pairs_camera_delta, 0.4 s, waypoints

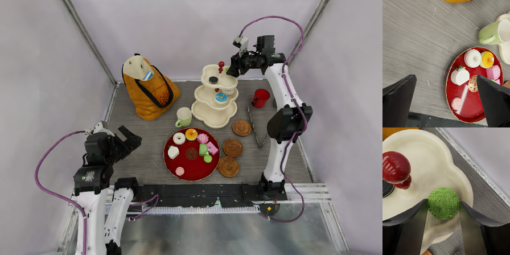R 200 -292 823, -64 -25 72, 65 -68 34, 43. L -259 68 702, 0 -40 92, 79 -56 -24, 86. Camera 854, -2 -50 -87

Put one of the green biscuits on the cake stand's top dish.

R: position x=-1 y=+8 z=+4 rotation rx=-1.7 ry=-0.2 rz=-0.2 grip=-15 | L: position x=+0 y=+0 z=+0 rotation rx=+0.1 ry=+0.0 rz=+0.1
